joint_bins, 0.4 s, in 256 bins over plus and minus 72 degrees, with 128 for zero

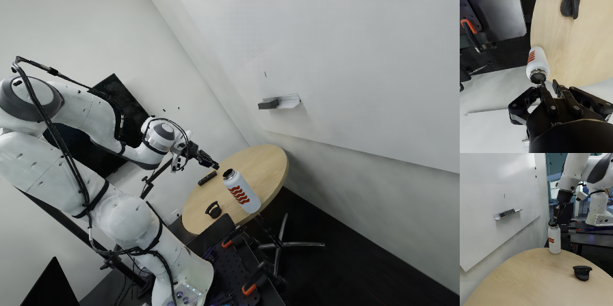R joints 27 -11 27 -154 -28 151 88, 297 330 282, 34 -5 -94, 19 98 1, 26. Camera 251 -608 654, 13 92 -36, 78 -32 -54

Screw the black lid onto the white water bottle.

136 136 131 133 134 128 123 76
